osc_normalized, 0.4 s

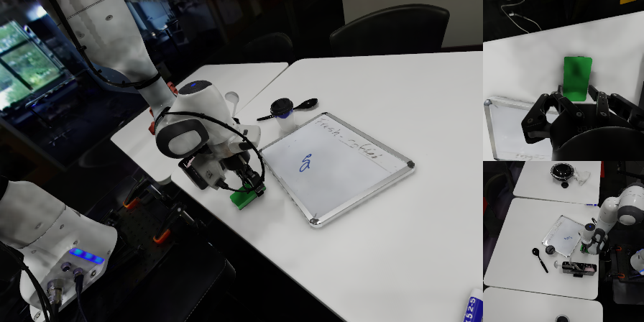R 399 -148 13, 0 1 -100, 24 97 0, 69. Camera 172 -594 508, 37 70 -61, 62 -68 -39

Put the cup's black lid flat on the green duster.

[0.176, 0.027, 0.301, 0.001, 0.006, 0.000, -0.99]
